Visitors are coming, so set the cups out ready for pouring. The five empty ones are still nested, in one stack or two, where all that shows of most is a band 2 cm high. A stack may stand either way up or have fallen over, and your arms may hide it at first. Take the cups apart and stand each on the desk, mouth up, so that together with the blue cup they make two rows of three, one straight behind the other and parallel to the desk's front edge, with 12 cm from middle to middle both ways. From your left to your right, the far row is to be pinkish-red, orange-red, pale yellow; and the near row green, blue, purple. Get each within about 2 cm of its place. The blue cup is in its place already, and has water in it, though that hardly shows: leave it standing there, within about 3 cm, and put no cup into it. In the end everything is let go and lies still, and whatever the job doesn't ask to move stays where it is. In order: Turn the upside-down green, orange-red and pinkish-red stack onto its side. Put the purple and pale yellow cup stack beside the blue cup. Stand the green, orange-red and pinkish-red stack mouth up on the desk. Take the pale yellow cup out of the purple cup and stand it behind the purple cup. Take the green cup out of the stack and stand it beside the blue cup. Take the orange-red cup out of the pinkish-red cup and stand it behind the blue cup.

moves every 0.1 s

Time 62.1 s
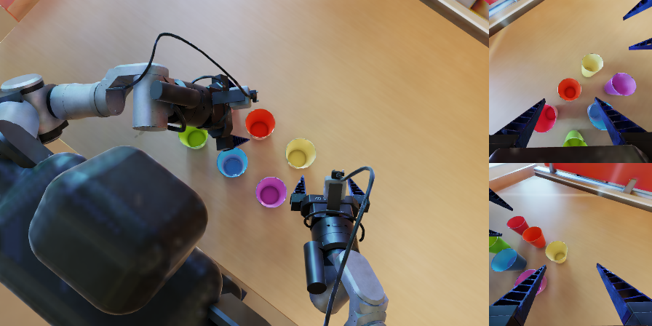C581 R551774285503561579600500497102e561688179 L508775320566575505507500400103e399735315

hold
hold
hold
hold
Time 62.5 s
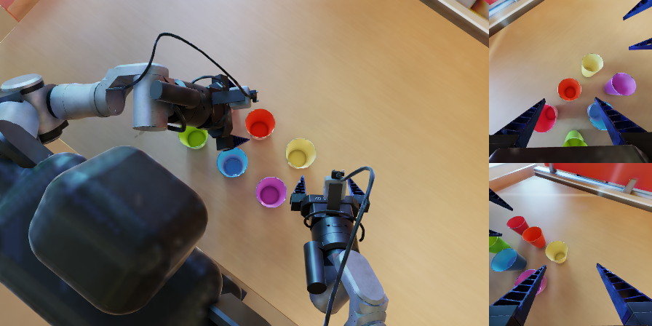C581 R551774285503561579600500497102e561688179 L508775320566575505507500400103e399735315

done
